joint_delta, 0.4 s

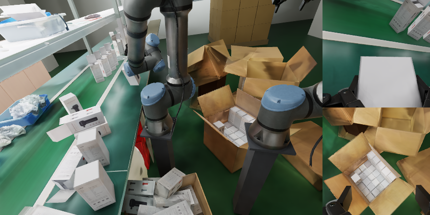R joints -72 -54 -111 -76 82 15, 376 -311 1176, 51 1 -86, 0 -100 -1, 88. L joints -46 -86 -148 14 113 -51, 344 543 936, 23 77 -59, 91 5 42, 75. Camera -566 5 1314, 76 29 -59, 26 -96 -13

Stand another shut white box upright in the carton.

L456504493495519481499
